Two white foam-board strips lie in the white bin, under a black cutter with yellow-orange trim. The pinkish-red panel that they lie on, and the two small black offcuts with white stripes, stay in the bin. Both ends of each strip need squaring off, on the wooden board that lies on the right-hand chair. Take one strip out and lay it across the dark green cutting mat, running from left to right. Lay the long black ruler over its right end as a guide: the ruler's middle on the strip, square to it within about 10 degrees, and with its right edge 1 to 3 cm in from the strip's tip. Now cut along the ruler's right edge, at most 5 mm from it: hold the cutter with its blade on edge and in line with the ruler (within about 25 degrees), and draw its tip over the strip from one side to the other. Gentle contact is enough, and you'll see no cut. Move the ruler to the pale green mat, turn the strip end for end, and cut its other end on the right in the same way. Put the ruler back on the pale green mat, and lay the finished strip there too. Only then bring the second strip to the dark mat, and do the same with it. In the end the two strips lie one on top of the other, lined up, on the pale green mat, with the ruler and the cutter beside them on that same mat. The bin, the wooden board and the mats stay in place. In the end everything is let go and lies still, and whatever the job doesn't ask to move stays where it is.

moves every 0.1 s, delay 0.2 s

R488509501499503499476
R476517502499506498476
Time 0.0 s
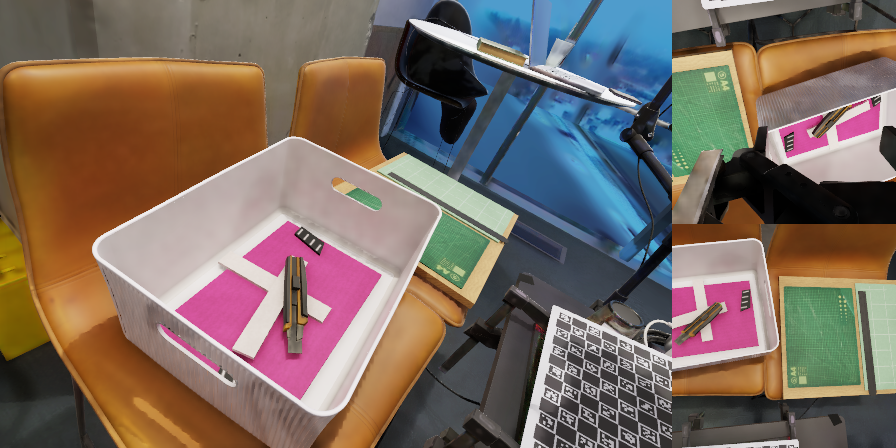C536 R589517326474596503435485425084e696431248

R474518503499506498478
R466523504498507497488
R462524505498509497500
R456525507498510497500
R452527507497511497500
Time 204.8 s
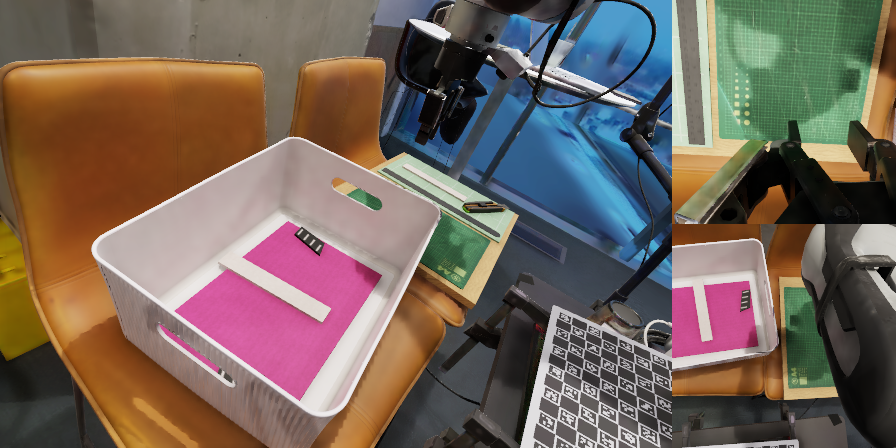C536 R562563405502600498448499415045e625446318

R479491468
R478492467
R475492464502499500500
R480494471
R479495469
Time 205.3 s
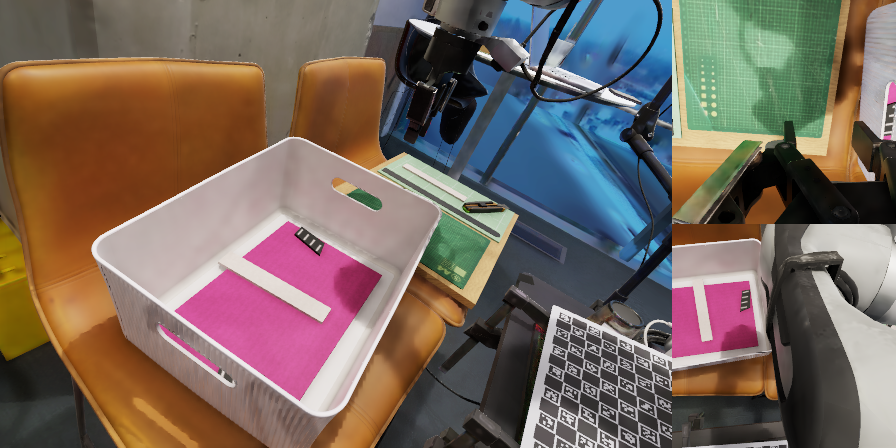C536 R553559394502600498449499414048e624442313

R477496468502498500500
R474497464
R479498471
R478499469
R477501468502499500500
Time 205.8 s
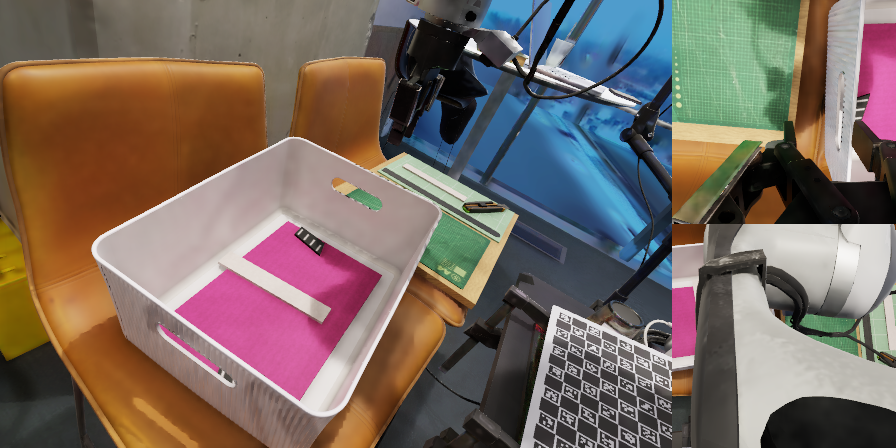C536 R543557383502600499451500413048e622441309

R474502465
R479502472
R478506471502498500500
R477509471
R473513467
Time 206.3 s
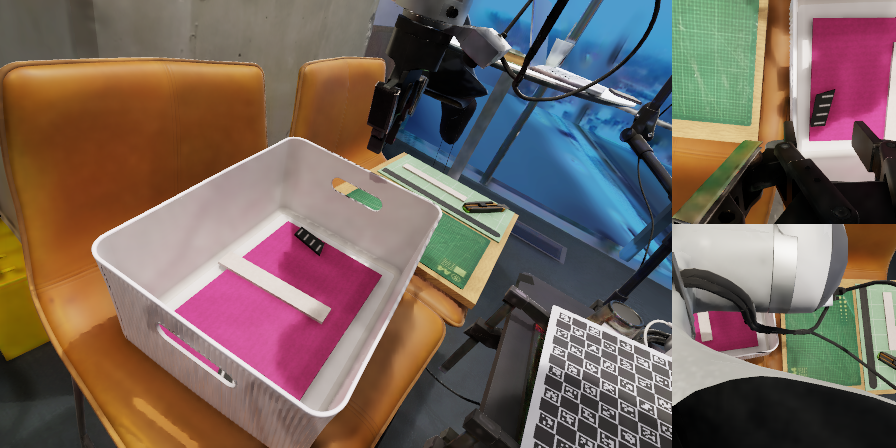C536 R534557372502600499452500412048e619440306

R477512474
R475518475502499501500
R474523476502498501500
R470528474502498501500
R474524480502499501500
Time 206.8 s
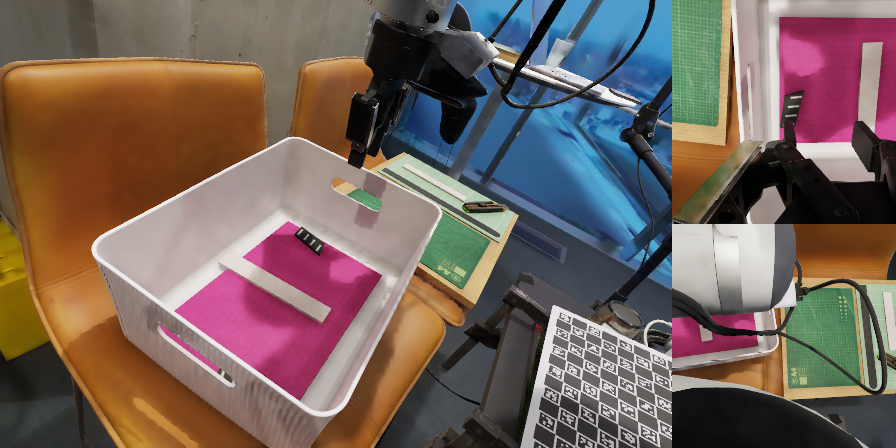C536 R527560360504600499453501412048e616441303

R473529482502499502500
R472533485503499502500
R470538484503498502500
R474532488502499502500
R474536488502499502500
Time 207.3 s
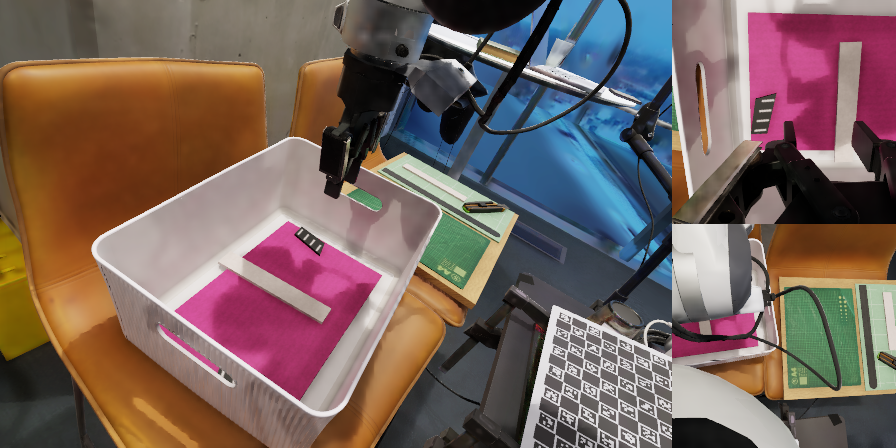C536 R521568351505600499455501411048e611445302

R474538489502499502500
R473543487502498502500
R476536490502499502500
R476539490502499503500
R476539491502499503500
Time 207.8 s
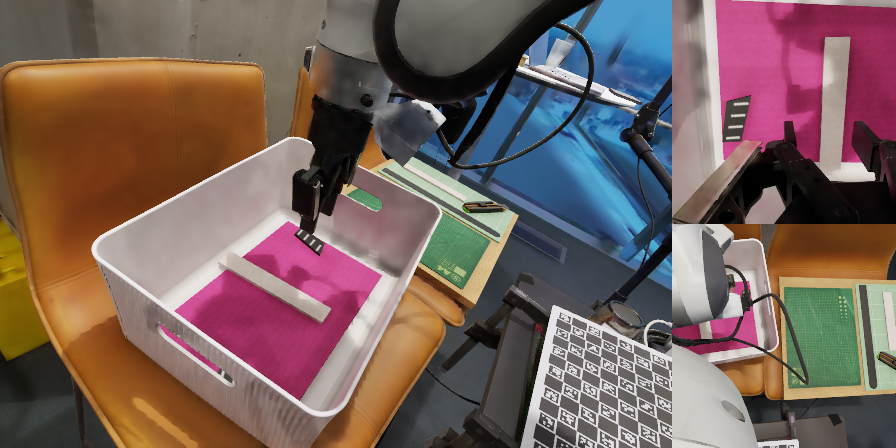C536 R516580345506600499456502410048e604451302

R476540491502499503500
R478535492502499502500
R481532495502499502500
R484529499502499502500
R486526502502499503500
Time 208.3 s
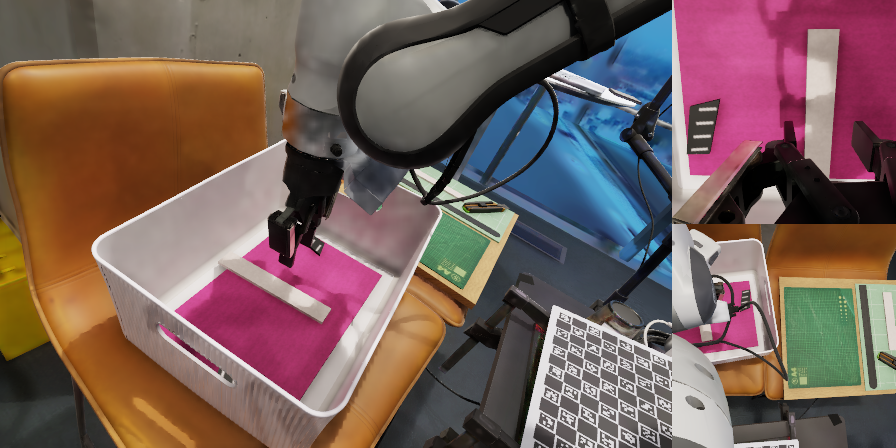C536 R512592340506600499457502410048e599458303

R488523503502500503500
R489520503502500503500
R489516502502500502500
R490515503503500502500
R490515503503500502500
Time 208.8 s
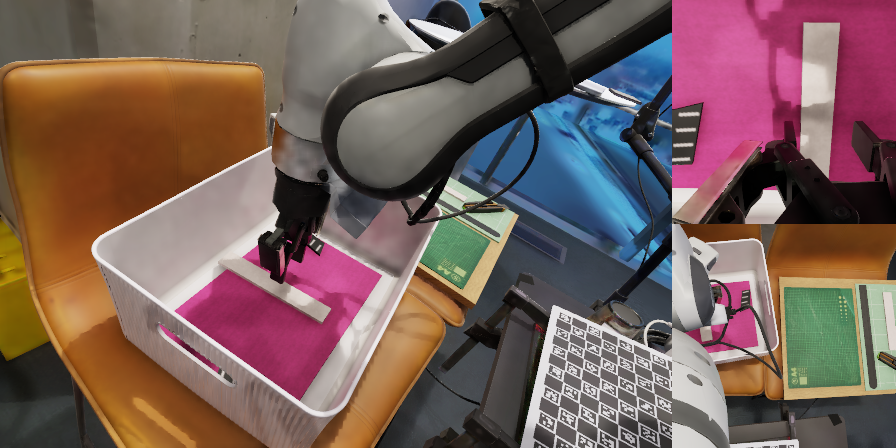C536 R511599339506600499457502410048e596463303

R490516502503500503500
R490516502502500503500
R491513502502499502500
R491510503502499502500
R491508503502499502500
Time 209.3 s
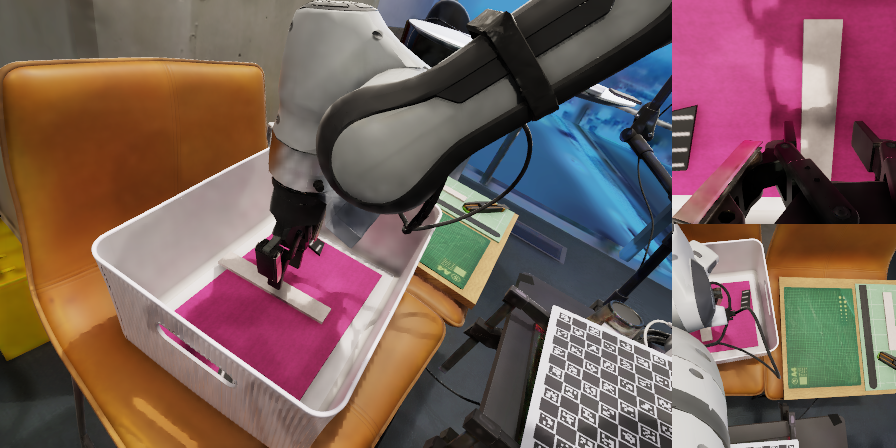C536 R510602339506600500457502410048e595465304

R491507503502499502500
R492506502502499502500
R492506502502499502500
R493506502
R495505501
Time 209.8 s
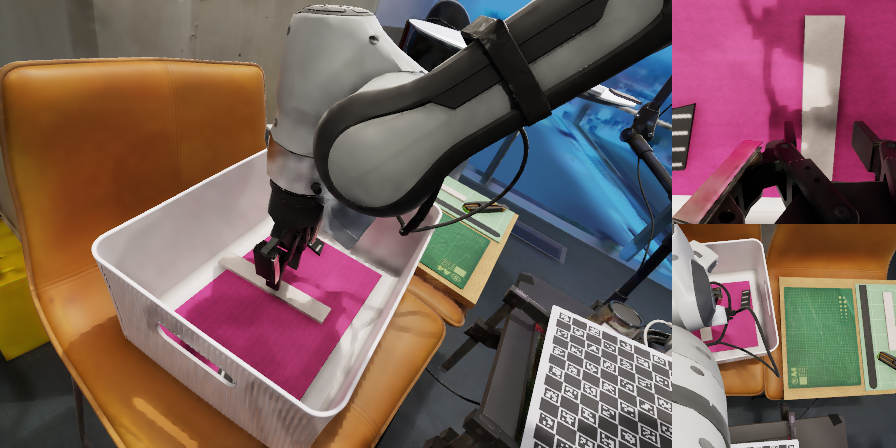C536 R510603340505600500457502410048e594466304

R497503501
hold
hold
hold
hold
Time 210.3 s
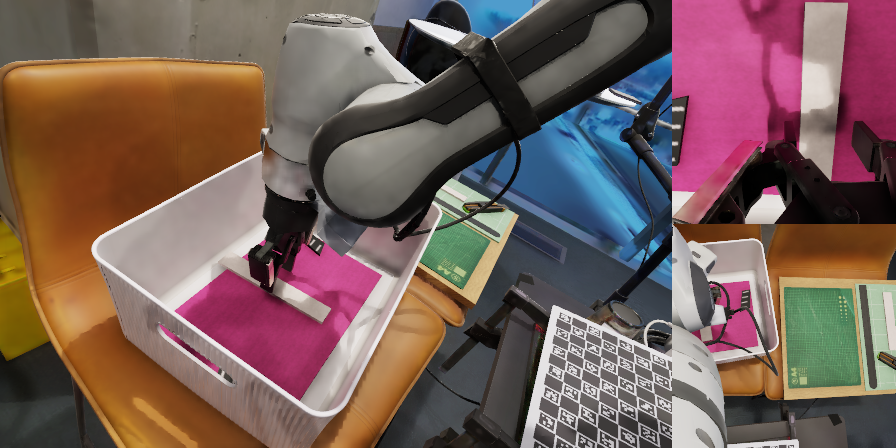C536 R508605340504600501458503409048e594468304

R502499499
R502499499
R502499499
R502499499
R502499499
R502499499
R501504499
R501508499
R501509499
R501511499
R500512500
R499512500
R498513501
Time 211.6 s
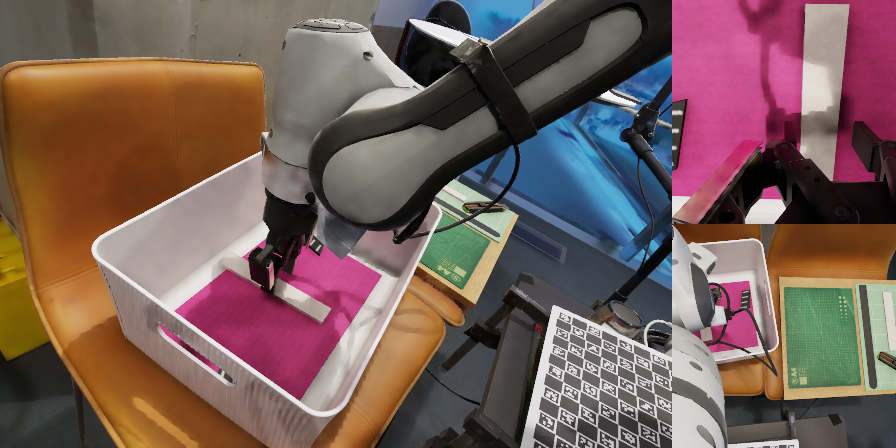C536 R508607340504600501458503409048e593469304

R497513501
R497511502
R496508502
R495506502
R495504502
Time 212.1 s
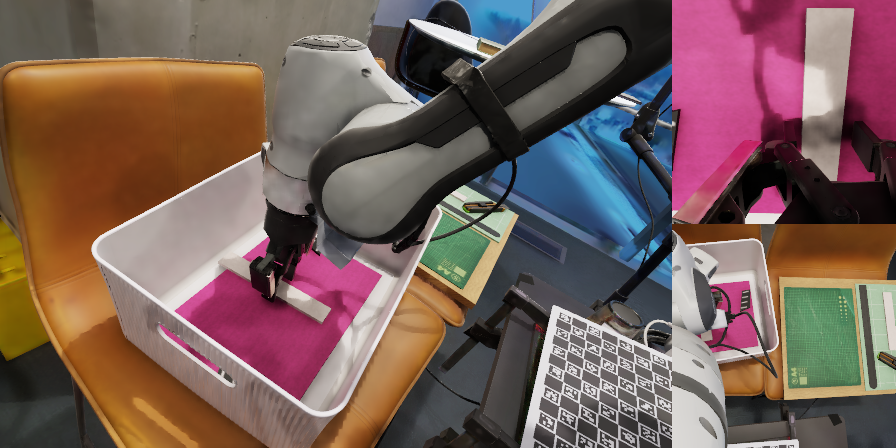C536 R509610339504600501458503409048e593471304

R495503502
R496503502
R497503502
R498502501
hold
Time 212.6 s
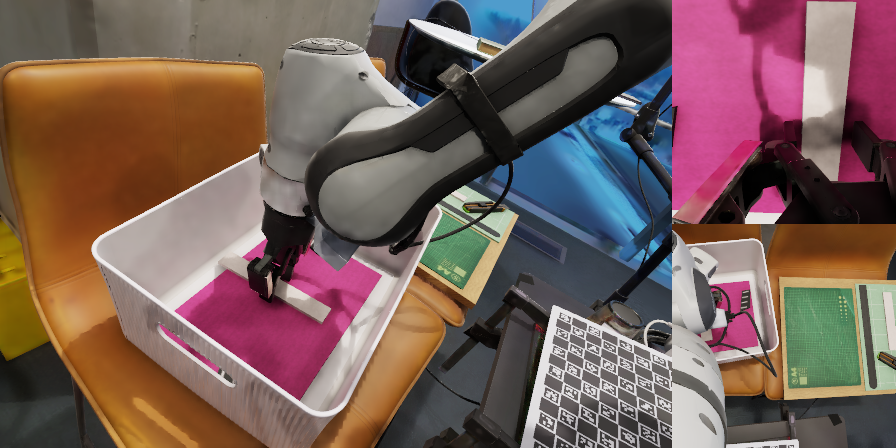C536 R508611340504600501458503409048e592472304

hold
hold
hold
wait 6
R501501499500500500460
R501501499500500500460
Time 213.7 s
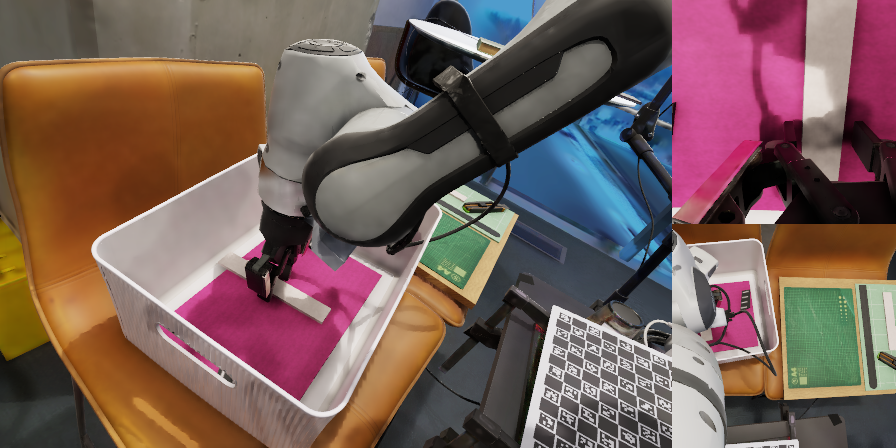C536 R508611340504600501458503409048e592472304

R501501499500501500460
R501502496499500500464
R502502495499500500471
R502502495499500500471
R502502495499500500471
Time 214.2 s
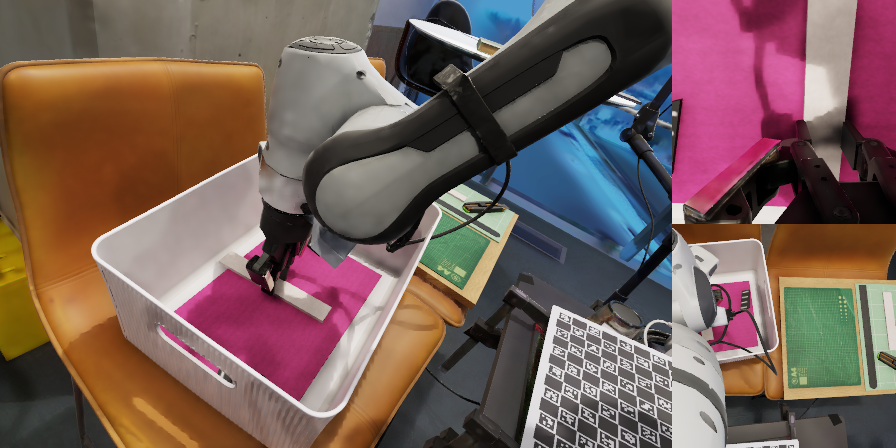C536 R508610341503600502458503410030e592472304

R502502496
R502502496
R502502497
R502502497
R502502497
R502502497
R502502497
R502502497
R502502497
R502502497
R502502497
R502502497
R502502497
R502502497
R502502497
R502502497
R502502497
R502495497
R502488497
R502471497
R502454497
R502441499
R504432501
R506436502
R508444501
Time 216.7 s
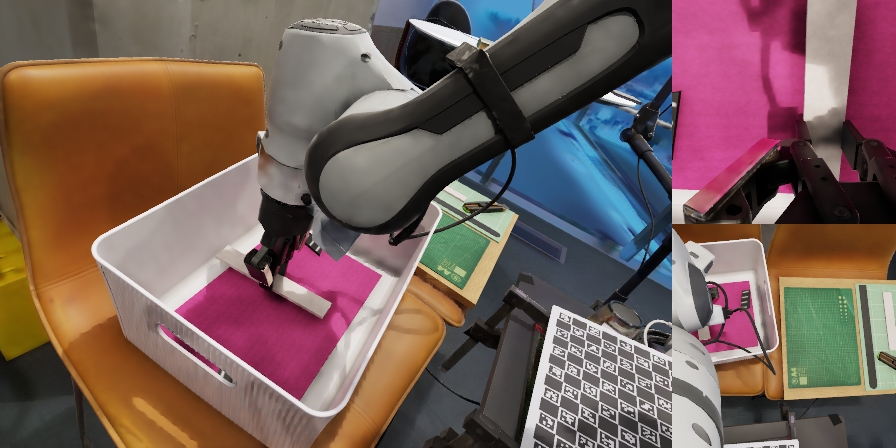C536 R506604340503600502458503409030e593468304

R508460500
R508473500
R507481500
R506484501
R505483501
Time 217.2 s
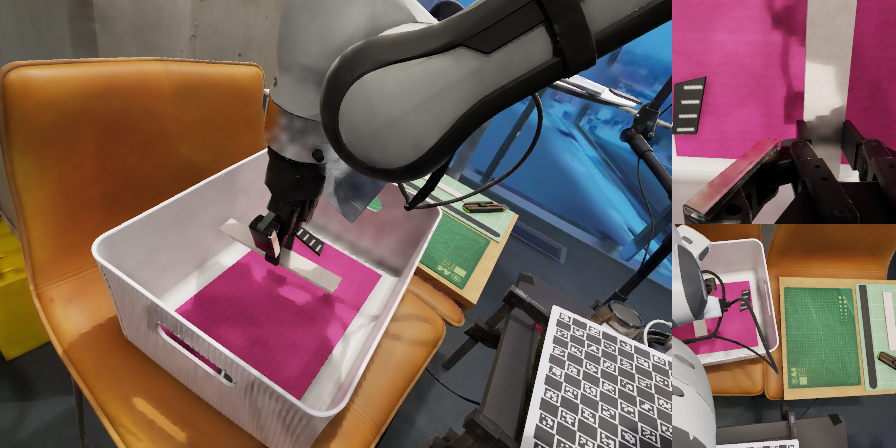C536 R507593340503600503458504409030e597460302

R504483502
R503487502
R502492501
hold
R500503499
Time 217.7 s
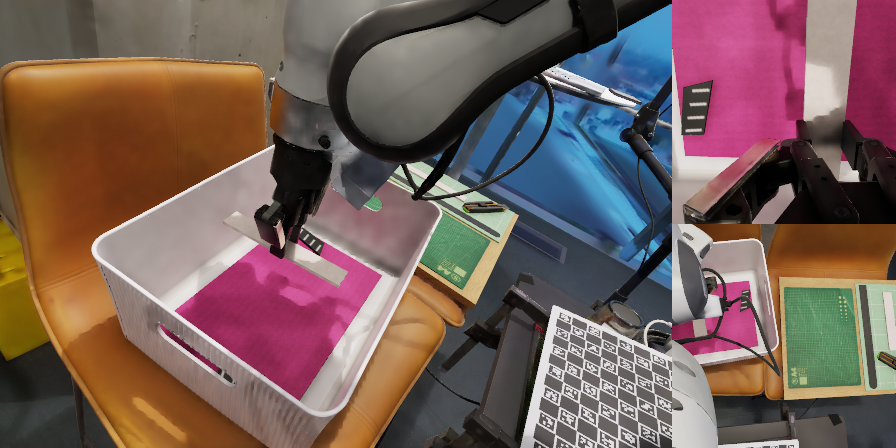C536 R508588340503600502457503410030e598458301

R499504500
R498503500
R497502501
R497502501
R497502502
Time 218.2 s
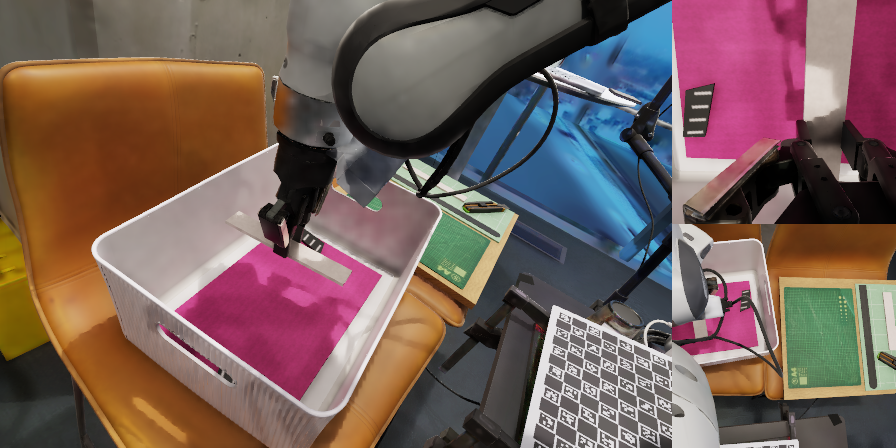C536 R509588340504600501458503410030e599457301

R497502502
R497502502
R497502501
R497502501
R497502501
R497501501
R496501502
R497500502
R497500501
hold
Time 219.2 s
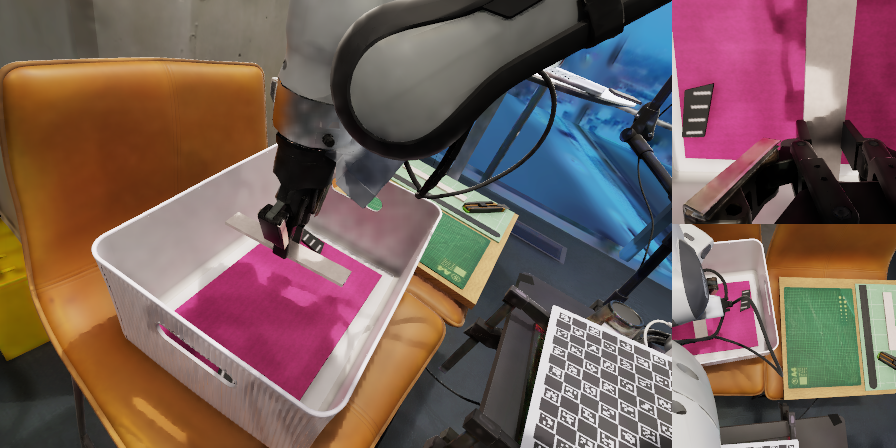C536 R508588340504600501458503409030e599458302

hold
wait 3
R503487502500499500490
R506475505500498500490
R519462518500491500490
R533451528500486500490
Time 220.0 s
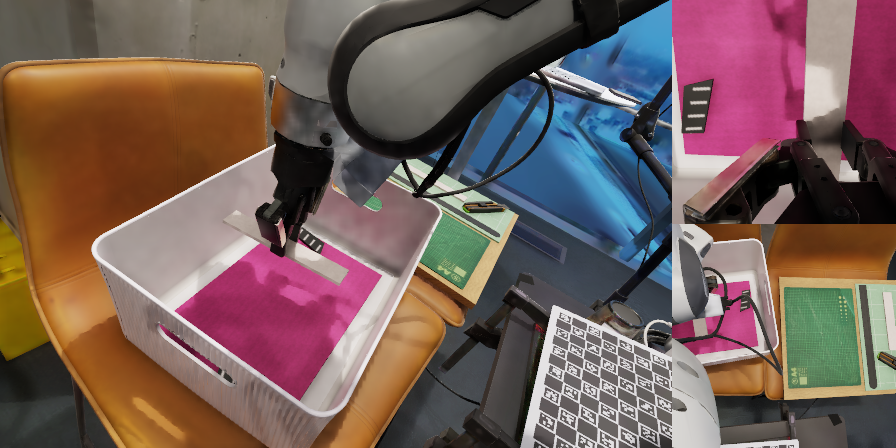C536 R507588340503600501458503409030e599457302

R548448536499481499490
R559448538499479498490
R559455532499480497490
R555462525499481497490
R549468519498482497490
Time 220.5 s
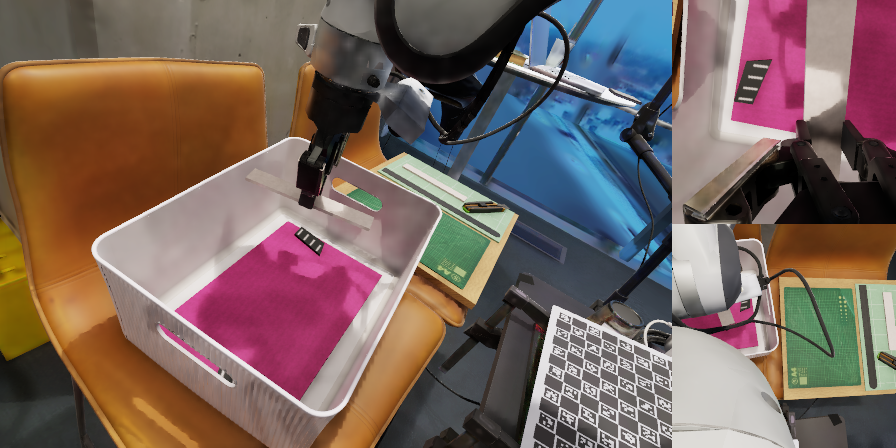C536 R515574355500600503476502403030e607450305

R537478507498487497490
R536480508498488498490
R538481511499487498490
R542480517499485498490
R536483512499489498490
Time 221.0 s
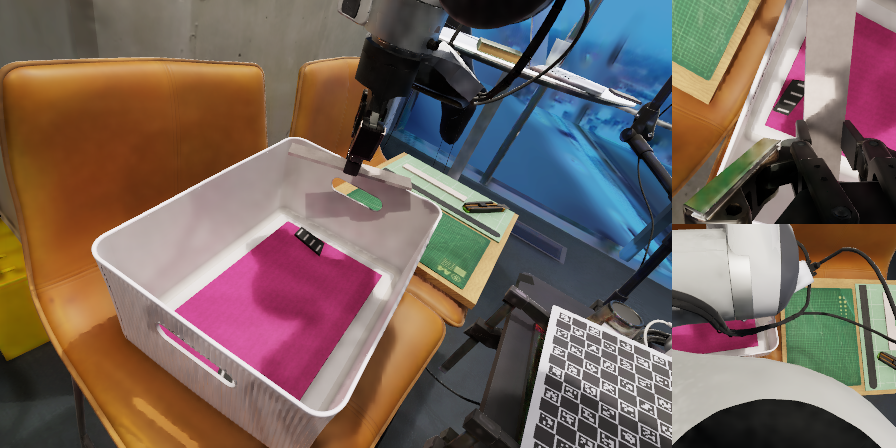C536 R526565366499600502495502400030e616443307

R538484513498489498490
R539485514498487498490
R542485518498485498490
R535487512498489498490
R536489513498489498490
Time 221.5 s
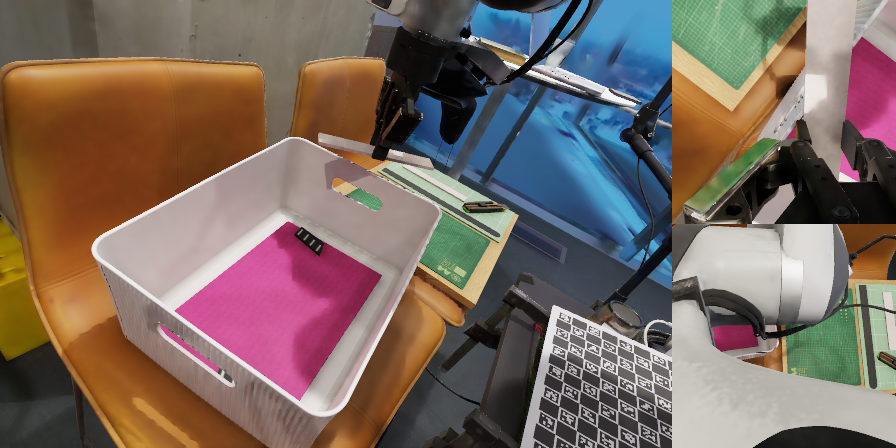C536 R536561376499600502511502401030e621441309

R537491514499488498490
R541491518499486498490
R534492511498489498490
R535495513498489498490
R536497514498487499490
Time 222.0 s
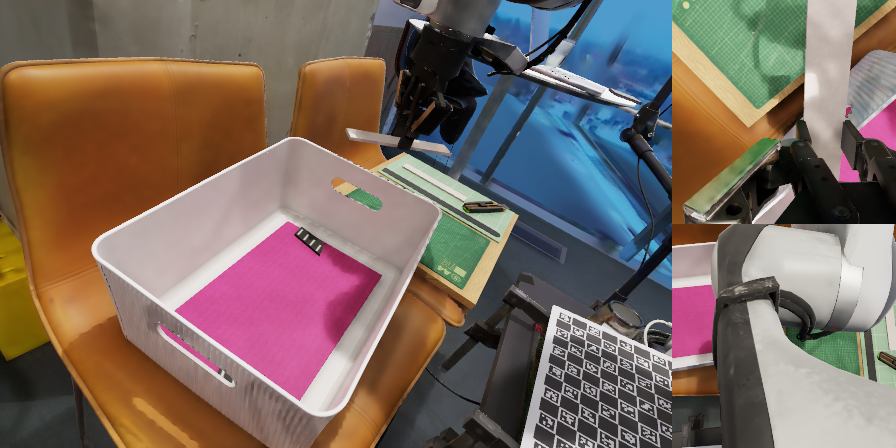C536 R547559386499600502526502403030e626440312

R538499519498485499490
R540506522498482499490
R539513522498481499490
R532517518498482499490
R525527514498482500490
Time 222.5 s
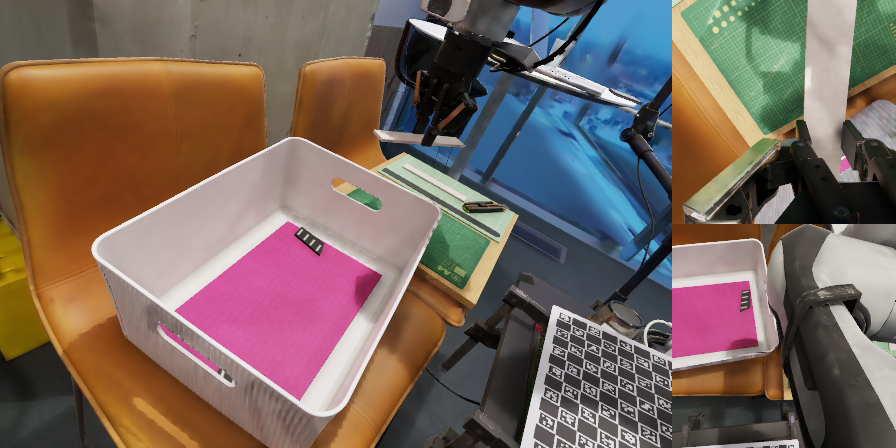C536 R559559397499600501543502410030e630440315

R518535513499481500490
R512536511500482500490
R507541508500483500490
R504544506500484500490
R502546505501483500490
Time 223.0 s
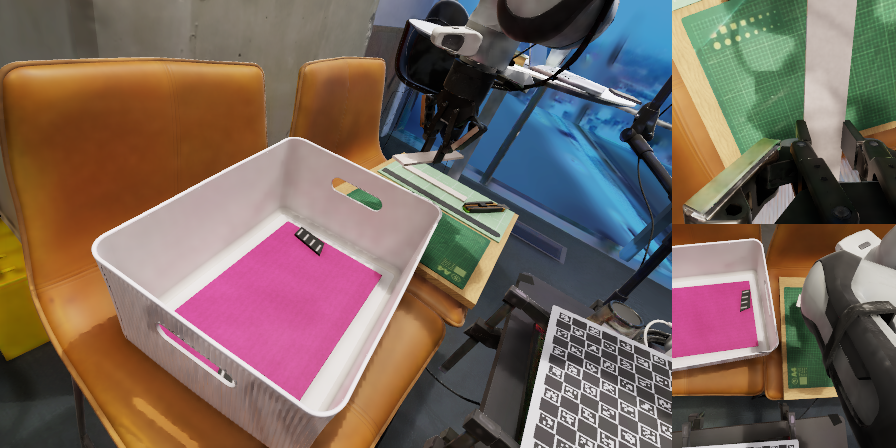C536 R568570402499600498562499421030e631444321

R501534505501488499490
R501535505501488499490
R500536505501487499490
R500538504501487499490
R501531504501490499490
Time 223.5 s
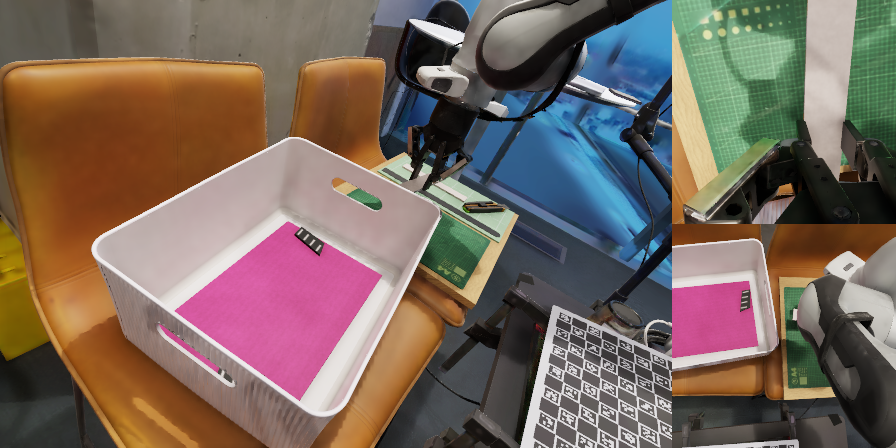C536 R568585402498600497574499433030e630452327

R501528504501492500490
R501524505502494500490
R501521505502495499490
R501519504502496499490
R501513504501497499490
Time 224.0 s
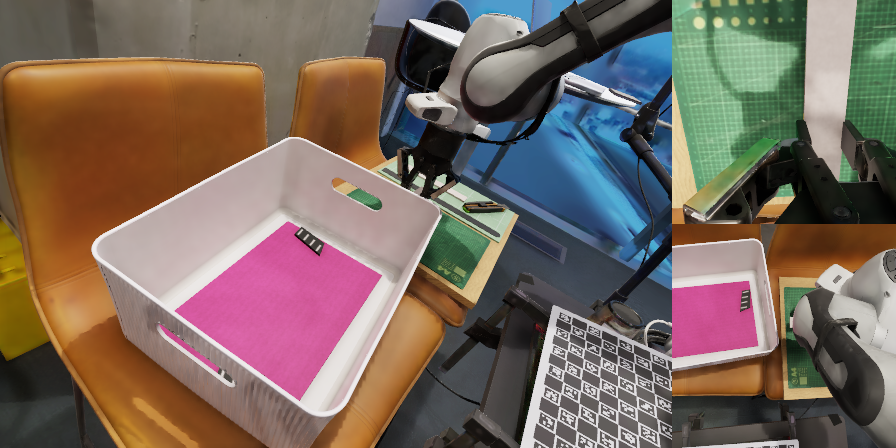C536 R568597402498600497580500440030e628458332

R501511504
R501509504
R501510504
R502509503
R502510503
